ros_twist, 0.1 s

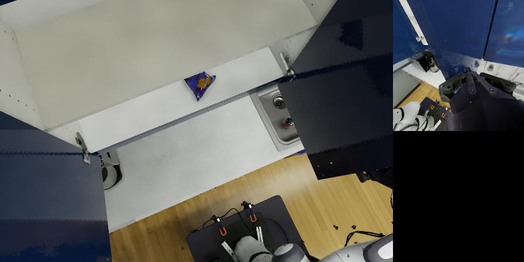R 283 -359 780, 80 46 -39, 46 -88 -10, 0. Camera 340 166 1683, 23 -10 -97, -40 -92 0

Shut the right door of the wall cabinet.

twist: {linear: {x: 0.146, y: 0.229, z: 0.002}, angular: {x: 0.00, y: 0.05, z: 0.61}}
gripper: {position: 0.000}
